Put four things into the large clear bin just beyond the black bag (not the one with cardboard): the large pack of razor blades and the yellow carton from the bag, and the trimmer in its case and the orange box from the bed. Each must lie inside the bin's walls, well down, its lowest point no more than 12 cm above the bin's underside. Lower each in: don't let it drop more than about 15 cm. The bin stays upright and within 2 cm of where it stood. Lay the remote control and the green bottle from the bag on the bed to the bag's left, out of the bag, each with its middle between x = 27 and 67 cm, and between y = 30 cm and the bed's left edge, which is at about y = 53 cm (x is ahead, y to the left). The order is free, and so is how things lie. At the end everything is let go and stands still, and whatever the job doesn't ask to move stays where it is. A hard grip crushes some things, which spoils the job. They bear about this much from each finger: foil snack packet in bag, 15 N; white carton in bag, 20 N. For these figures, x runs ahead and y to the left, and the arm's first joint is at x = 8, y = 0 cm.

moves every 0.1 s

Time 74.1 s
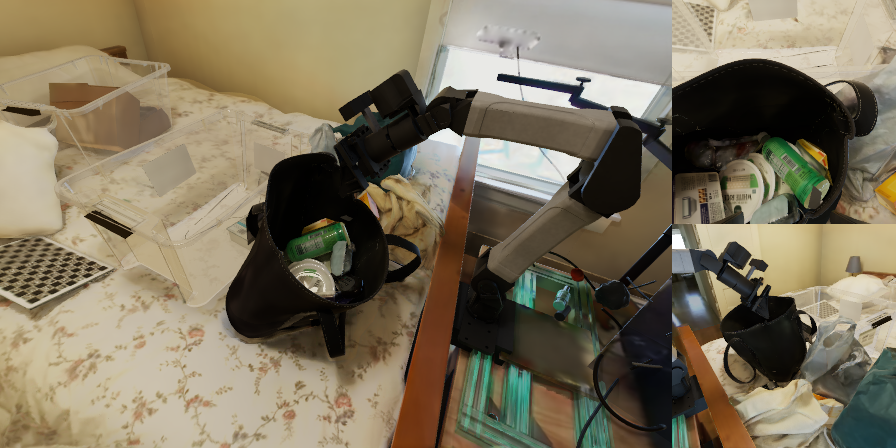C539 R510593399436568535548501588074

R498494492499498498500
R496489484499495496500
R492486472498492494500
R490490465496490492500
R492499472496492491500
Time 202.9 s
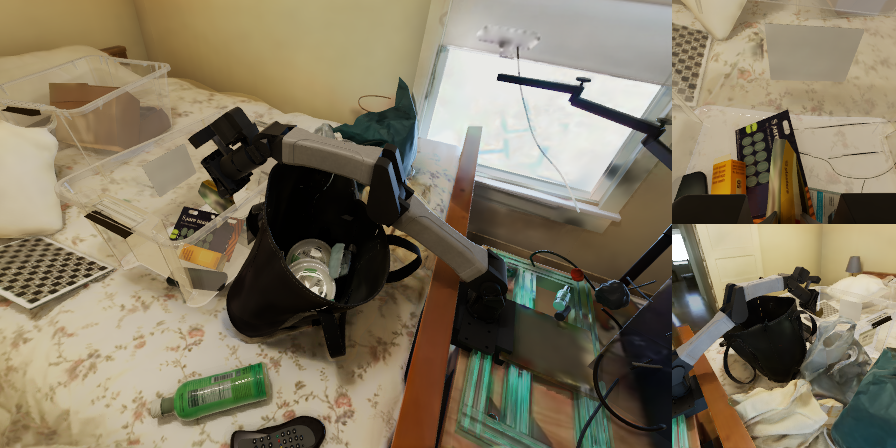C539 R433618420433563539543490590016

R491499478498493501490
R492502479498493500490
R492504479497493500490
R492506479497493500490
R491503479498493500490
R490499479498493501490
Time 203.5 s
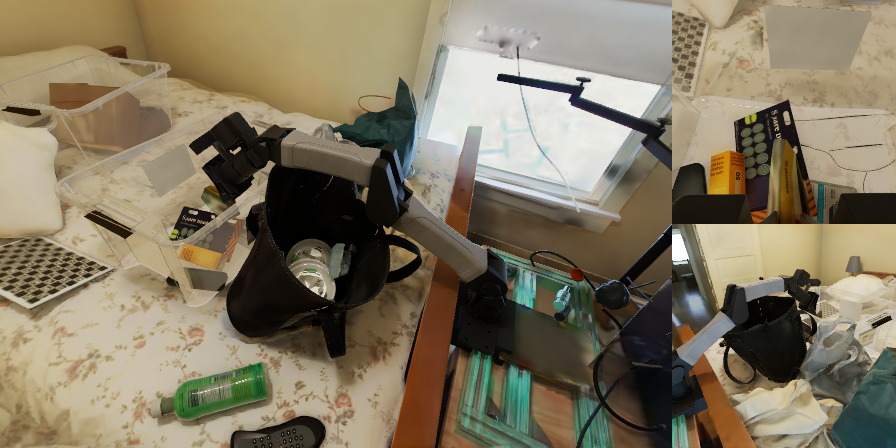C539 R435622420436567538543490590016

R489494480498493503490
R486487481499493505490
R485481480499493506490
R485481480499493506490
R487483482500494506490
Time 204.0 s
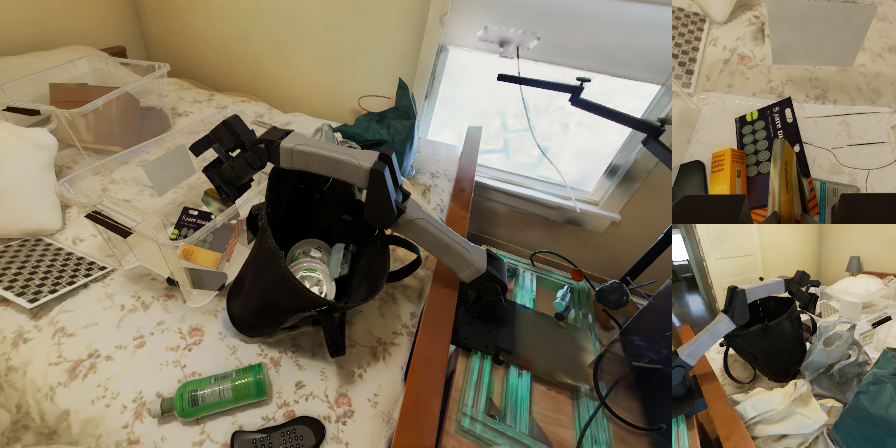C539 R434622419435566537542490590016

R490489484500495504490
R496494487499496501490
R500491494
R501489501
R498486505501501504490
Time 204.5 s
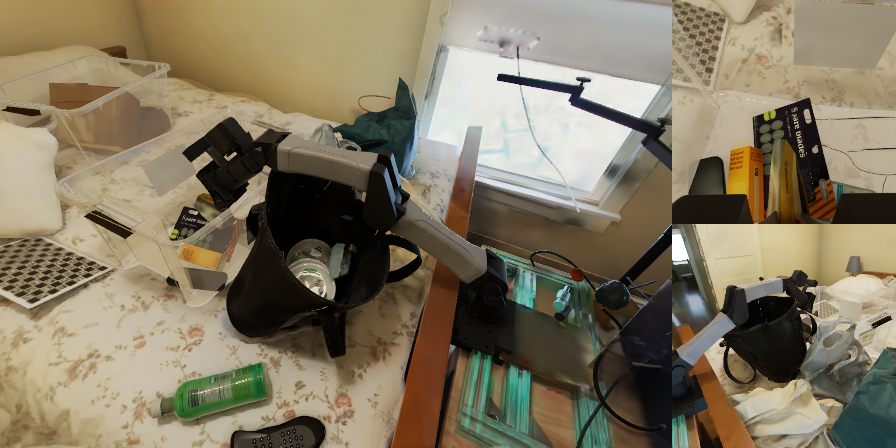C539 R432623414433567533537492592016

R499490505501501503490
R502492504
R502494502
R503494501
R502494501
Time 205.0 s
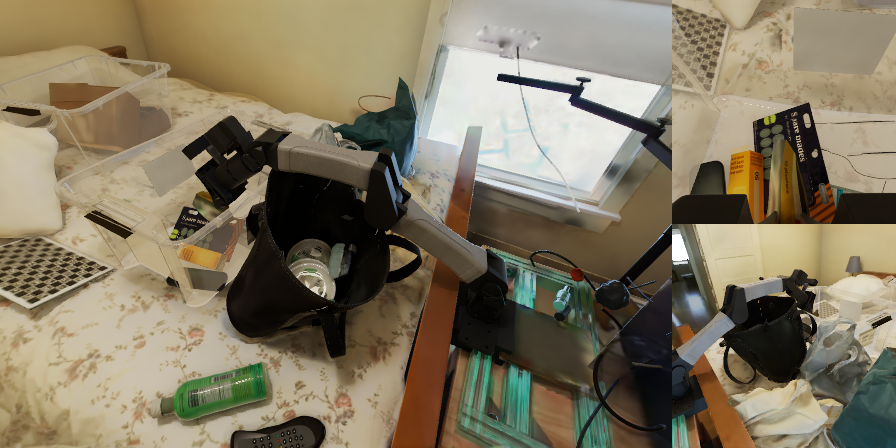C539 R432621414432566533537492592016

R501495501
R501498501
hold
R501503501
R500502501
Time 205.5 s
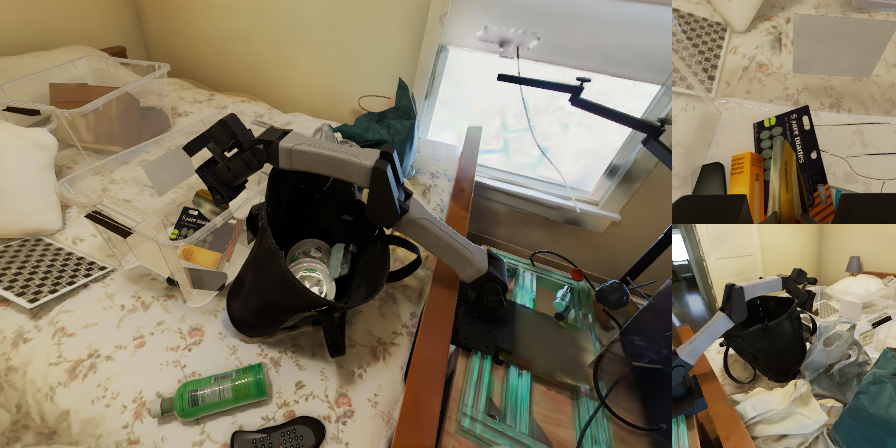C539 R432620414432565533537492592016

R500502502
hold
hold
hold
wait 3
R499504500
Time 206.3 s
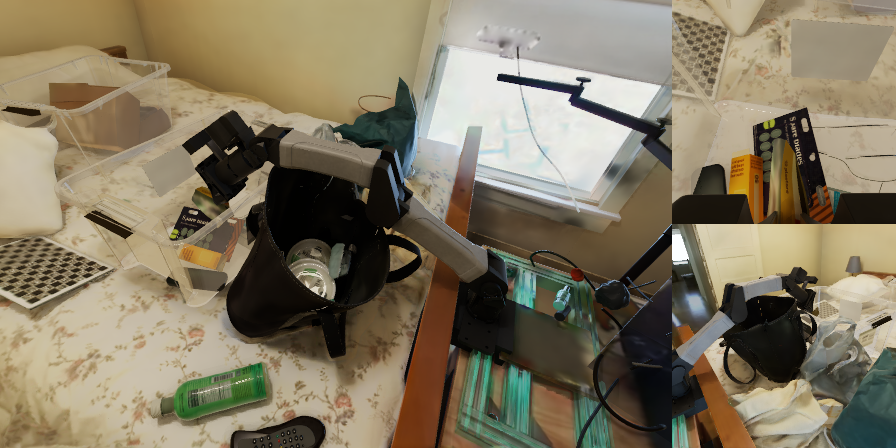C539 R432619415431564534538492592016

R500506500
R500507500
R500507499
R500506499500500498535
R500506500500500498535
R498506500500500499530
R500511499500500499509
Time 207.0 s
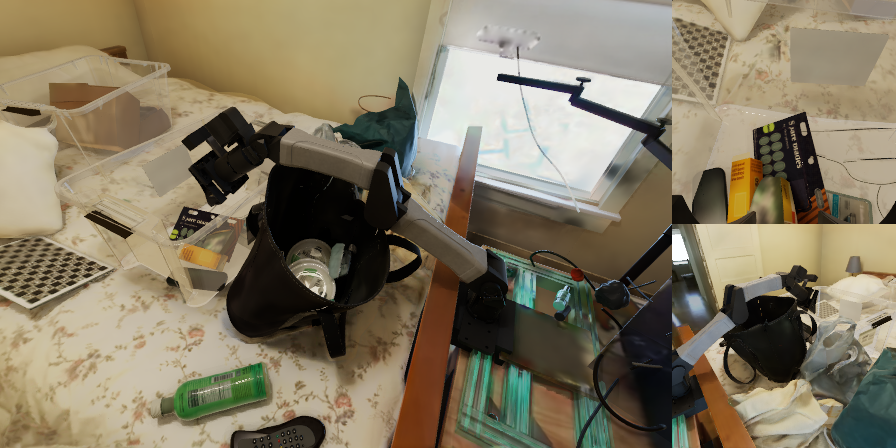C539 R431617415430563534538492592051

R501513498
R505512497499500496500
R503494498
R498486500
R495477500502500506500
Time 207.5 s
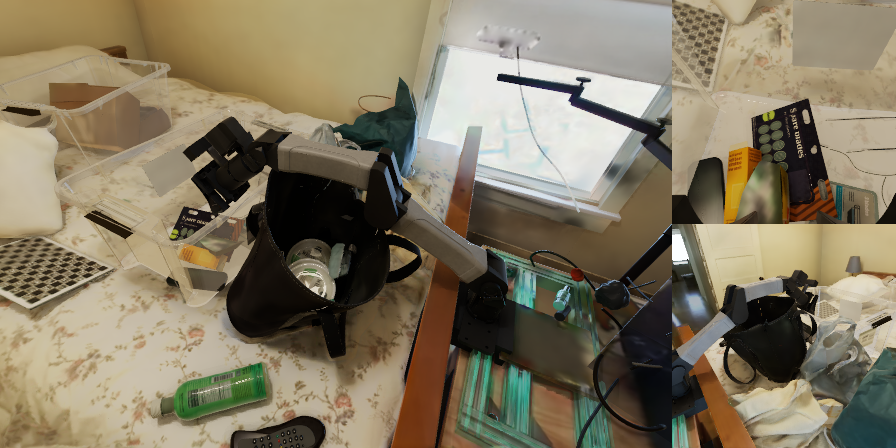C539 R432622414433567533538492592050

R495470501503500507500
R496458503504500510500
R496445505506500513500
R499428508507501516500
R503419511506502517500
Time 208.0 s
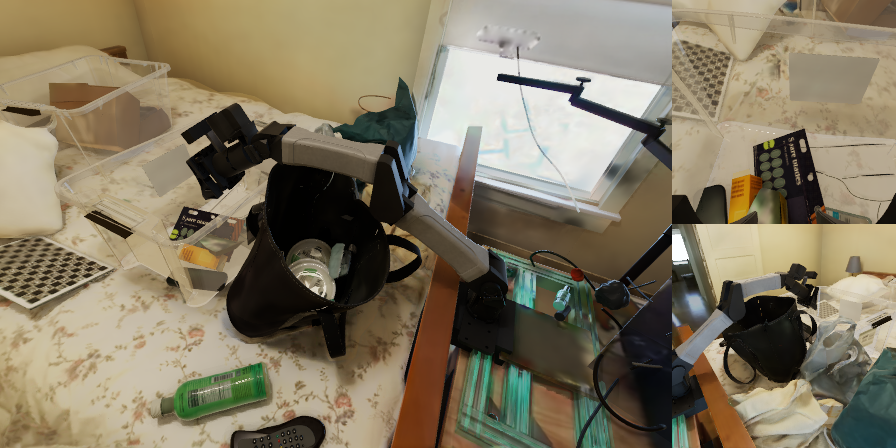C539 R428609416424554536538493592050

R517421505504502512500
R530427499502502506500
R539436487500500500500
R542442478499499497500
R528460483
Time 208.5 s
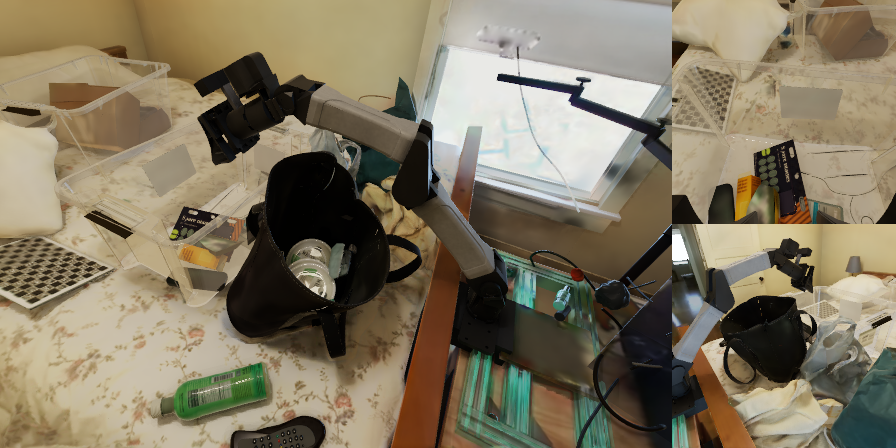C539 R440586414424553537539493592050

R512472491
R503482494
R502488494
R502487495
R502487495
R502488495
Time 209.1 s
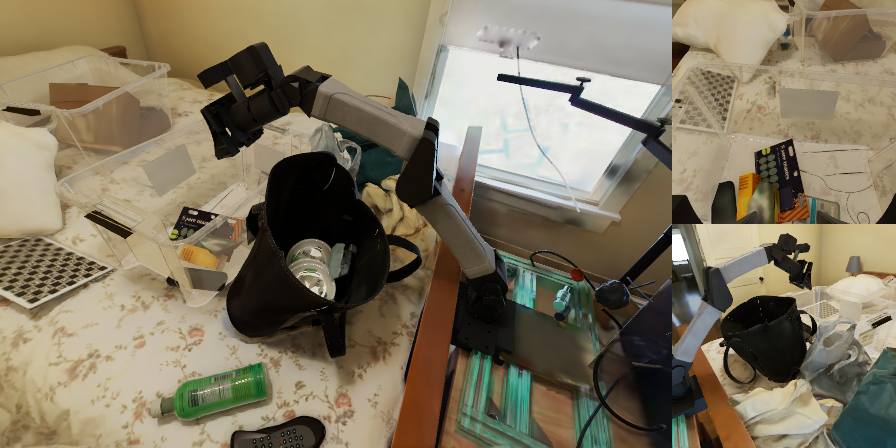C539 R442583413423553537539493592050

R502488496
R502489497
R502491499
R501494500
R501498501
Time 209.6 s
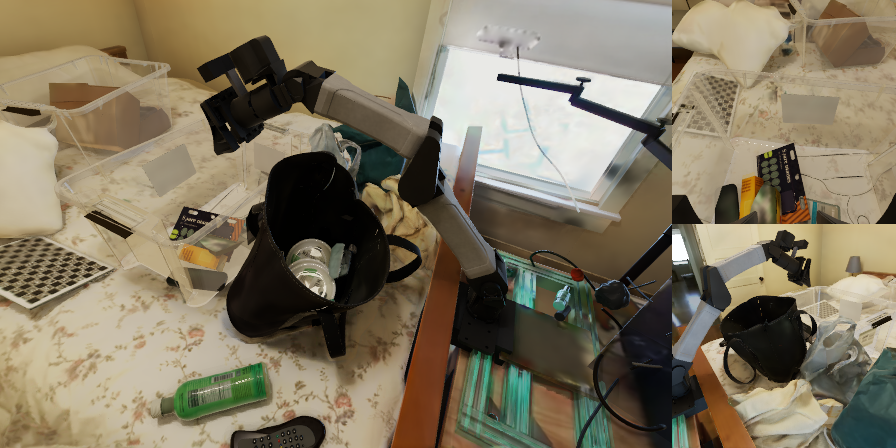C539 R442580412422551537539493592050

hold
R500504501
R499504501
R500504501
R499504501
R499504501
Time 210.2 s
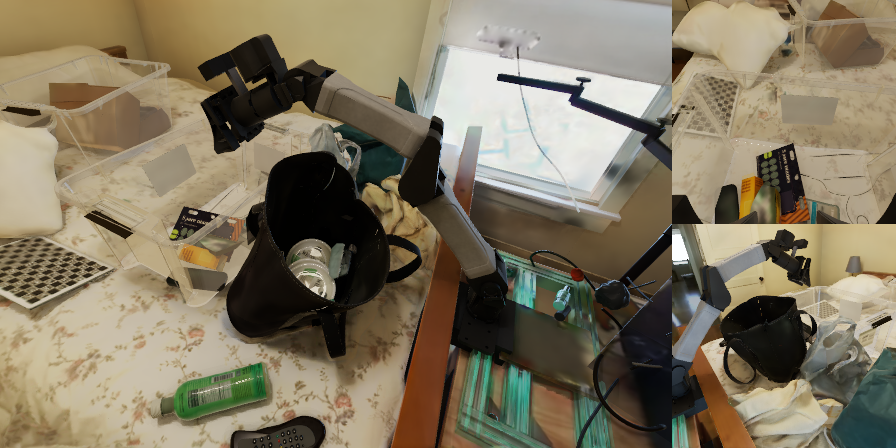C539 R442579412422551537539493592050

R499504501
R499504501
R499504501
R499504501
R499504500
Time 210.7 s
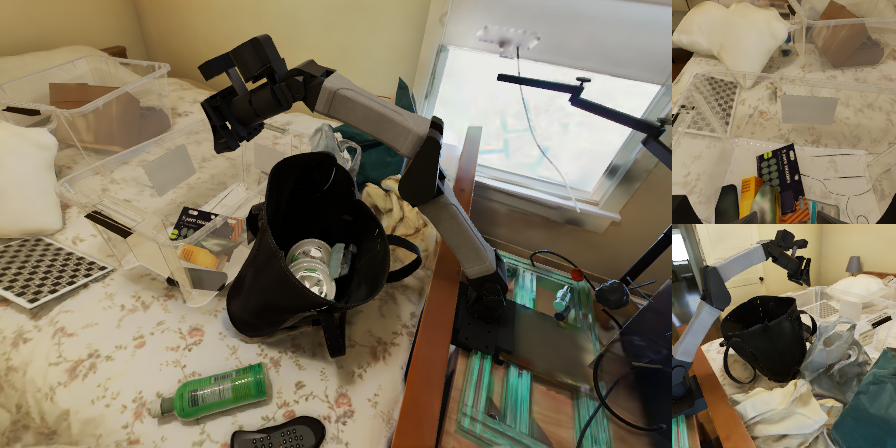C539 R442579412422551537539493592050

R499503500
R499503501
R499503501
R499503501
R499503500
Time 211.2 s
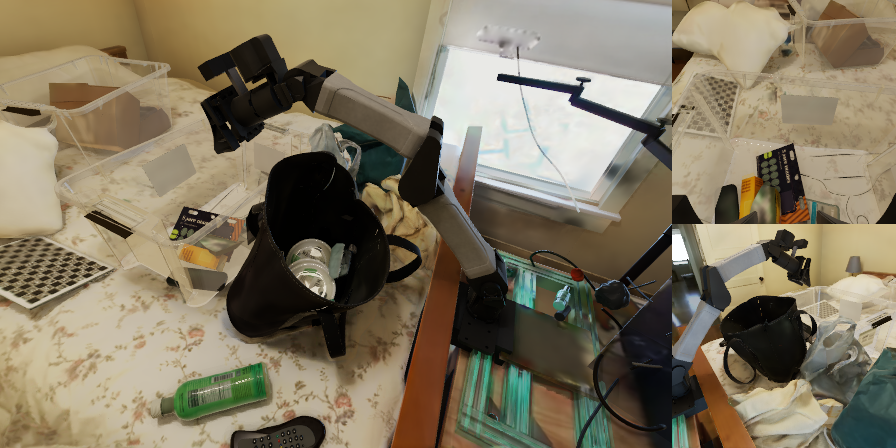C539 R442579412422551537539493592050

R499503500
R499503500
R499503500
done
